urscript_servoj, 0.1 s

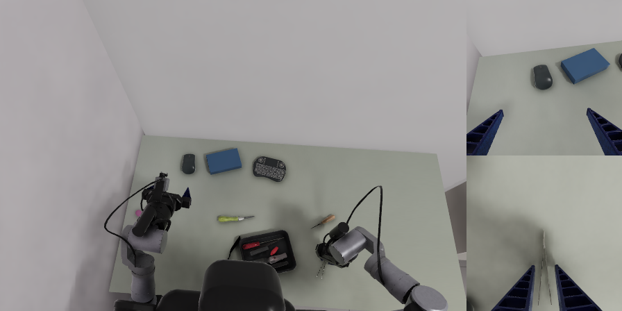R joints -30 -82 54 -109 -72 61 -31, 242 -366 16, 0 0 -100, -36 -93 0, 27. L joints -8 8 8 -137 15 82 93, 442 226 199, 81 -11 -58, -13 -99 1, 103. Camera 77 -4 1336, 40 2 -91, 6 -100 1
servoj([-0.5153, -1.4259, 0.9341, -1.9074, -1.2588, 1.0634, -0.5461]) # right
rq_move(190) # right
servoj([-0.1370, 0.1452, 0.1427, -2.3862, 0.2559, 1.4364, 1.6163]) # left
rq_move(0) # left

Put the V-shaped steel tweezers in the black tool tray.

servoj([-0.5117, -1.4205, 0.9372, -1.9043, -1.2510, 1.0590, -0.5447]) # right
rq_move(255) # right
